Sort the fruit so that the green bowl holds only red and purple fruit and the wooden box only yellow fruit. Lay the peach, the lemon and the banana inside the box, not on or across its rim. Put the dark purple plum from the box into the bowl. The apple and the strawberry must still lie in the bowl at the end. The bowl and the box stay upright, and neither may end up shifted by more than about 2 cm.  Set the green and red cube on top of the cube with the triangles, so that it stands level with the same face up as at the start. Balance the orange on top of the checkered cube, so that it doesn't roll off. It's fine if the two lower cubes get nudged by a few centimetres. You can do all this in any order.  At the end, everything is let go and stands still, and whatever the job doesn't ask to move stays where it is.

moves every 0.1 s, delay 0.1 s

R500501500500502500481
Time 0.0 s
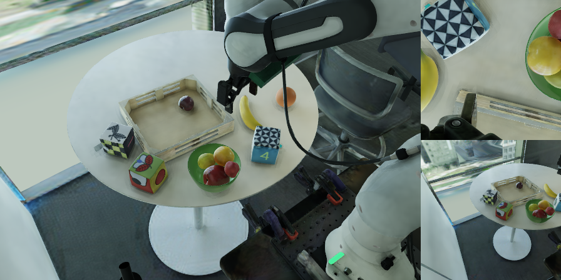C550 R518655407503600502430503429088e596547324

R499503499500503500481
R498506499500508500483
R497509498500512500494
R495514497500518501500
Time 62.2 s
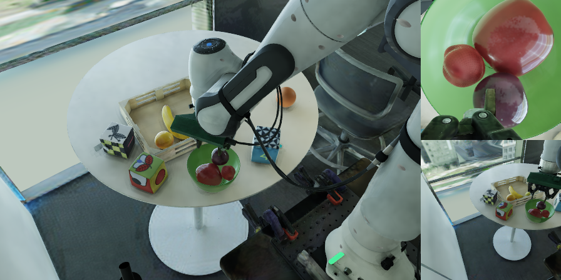C550 R497691400500600500408500540061e571550348

R452499495500504499526
R447503496500504499524
R459507499500503499514
R457509501500503498505
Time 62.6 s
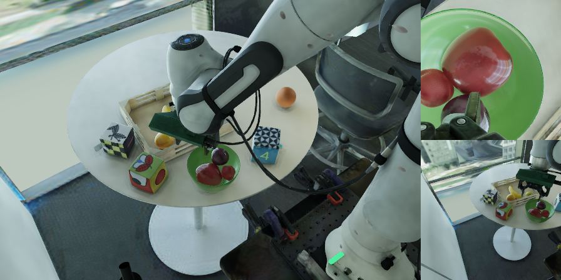C550 R484687397499600500409499541088e567552348

R455509501500503498500
R449507501500503498500
R458508502501503498500
R459509502501503498500
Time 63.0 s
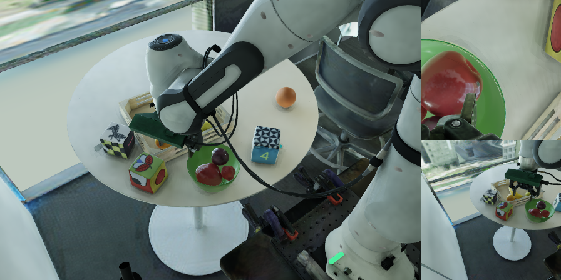C550 R473687395499600499409499542088e562554351

R461511503502503498500
R461511503502503498500
R464511503502502498500
R468512503501502498500
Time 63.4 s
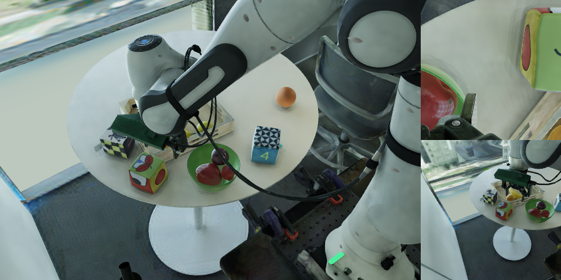C550 R464687394499600499410499543088e557557353

R473512504
R477512505502502499500
R480512505502502499500
R482512505502502498500
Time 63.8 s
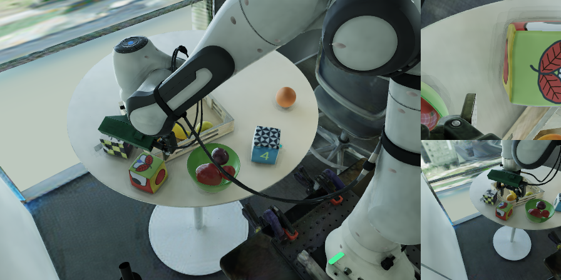C550 R459687393499600498410500543088e553559354

R483511505502502498500
R484512505502502498500
R484513505502503499500
R486513505502503499500
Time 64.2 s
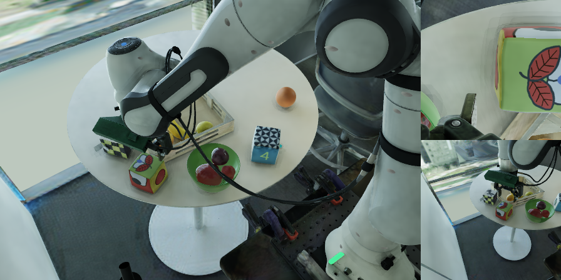C550 R456688393499600498410500544088e551560355

R489513505502502499500
R491512506
R492511506
R493510506
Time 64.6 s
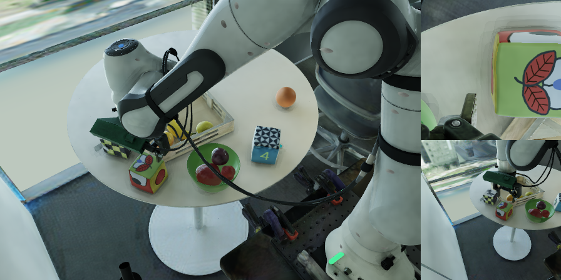C550 R455688392499600498410500544088e550561355

R493510506
R493509505
R494507503
R496504502
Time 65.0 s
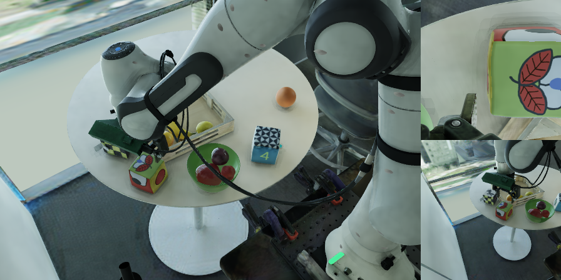C550 R454690393500600500411500545088e549562356

R499501502
R500499501
R501498501
R502498500
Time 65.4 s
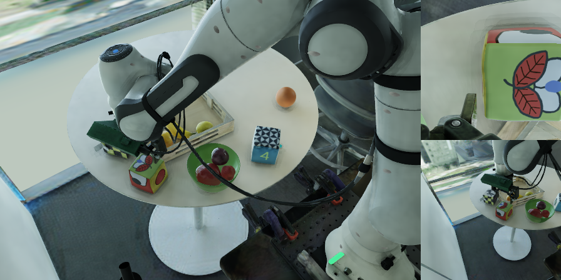C550 R453691394500600500411500545088e547563357

R502498500
R502498499
R502498499
R502498499
R502498499
R502498499
R502503499
R502508499500501500500
R502516499
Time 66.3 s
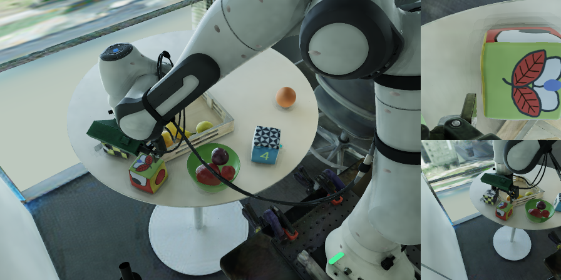C550 R453691394500600500411500545088e548563357

R501524499
R499530500
R498534501500502500500
R497528502
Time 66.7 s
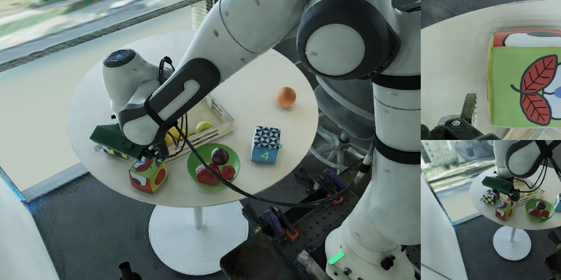C550 R454695393501600500411501545088e547564358

R496526503
R495522504
R495520504
R495516504
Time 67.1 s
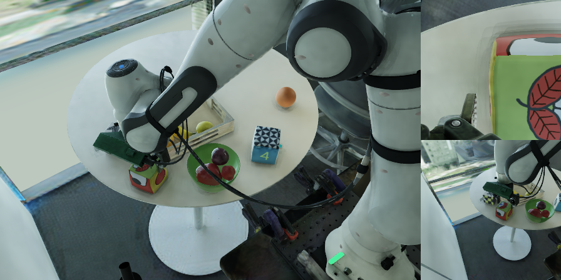C550 R455702393501600499411501546088e544567360

R495515504
R495515503
R495516503
R495516503
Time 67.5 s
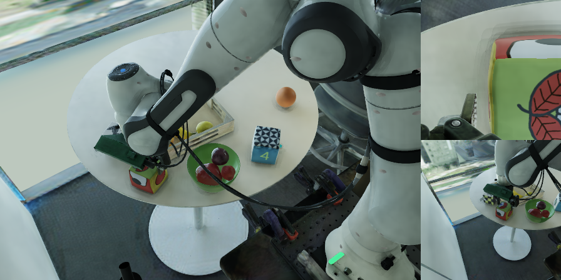C550 R455704393501600499411501546088e543567360

R495515503
R495514504
R494512504
R494510504
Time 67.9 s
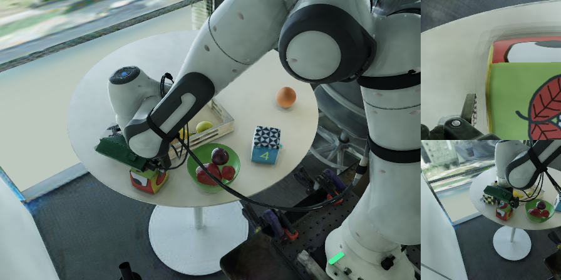C550 R455706393501600499411501546088e542568361

R494508503
R494508503
R494507503
R494507503
